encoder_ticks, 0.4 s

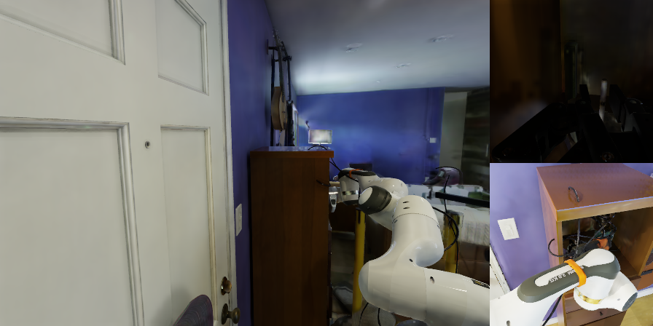R joints -90 63 38 -52 52 97 76, 634 485 -264, -42 91 -8, 91 42 -1, 26. Camera -625 97 100, 87 48 -13, 48 -88 -3
1024,2762,2486,1458,2643,3147,2911,26

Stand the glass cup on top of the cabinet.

1010,2774,2484,1486,2637,3120,2920,27
